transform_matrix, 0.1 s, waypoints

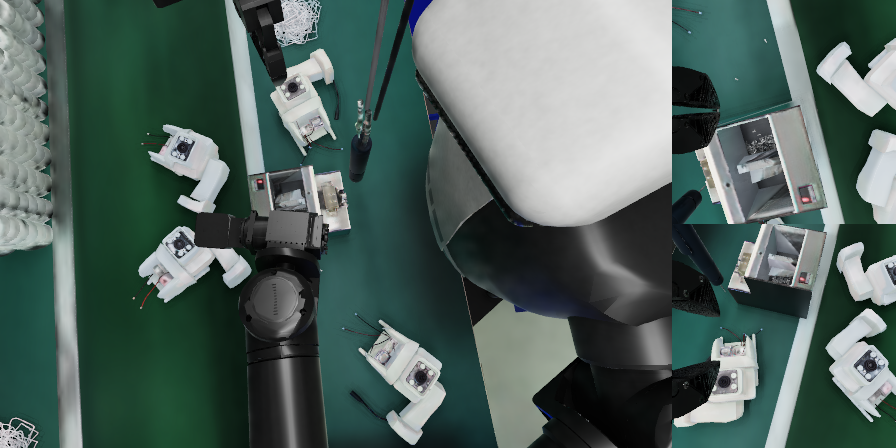R 295 -292 263, 0 24 -97, 26 -94 -23, 45. L 289 -7 177, 0 -11 -99, -24 -97 11, 2. Camera 245 91 894, -3 -16 -99, -99 15 0
right matrix: 0.965 0.262 0.001 0.295 0.254 -0.937 0.241 -0.292 0.064 -0.233 -0.970 0.263; gripper: 0.045
left matrix: 0.971 -0.239 -0.002 0.289 -0.238 -0.965 -0.110 -0.007 0.024 0.107 -0.994 0.177; gripper: 0.002

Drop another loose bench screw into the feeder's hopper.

right matrix: 0.968 0.251 -0.004 0.295 0.244 -0.939 0.243 -0.292 0.057 -0.236 -0.970 0.263
left matrix: 0.969 -0.248 0.001 0.296 -0.246 -0.962 -0.117 -0.037 0.030 0.113 -0.993 0.178; gripper: 0.000
